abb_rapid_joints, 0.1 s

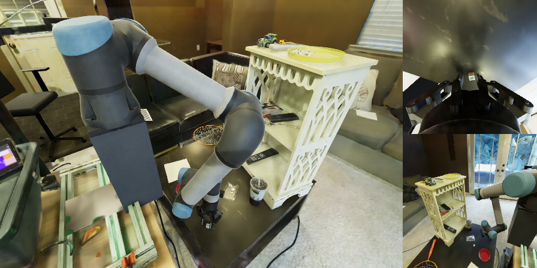R joints -221 30 90 -206 -106 -74, 236 -116 28, -24 -16 -96, 56 -83 0, 34. Camera -8 -514 907, 40 71 -58, 86 -51 -3
MoveAbsJ [-220.8,29.8,90.2,-205.6,-106.5,-74.0], vmax, fine, tool0;
g_MoveTo 33.9;

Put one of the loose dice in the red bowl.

MoveAbsJ [-220.8,29.7,90.2,-205.6,-106.5,-74.0], vmax, fine, tool0;
g_MoveTo 0.0;
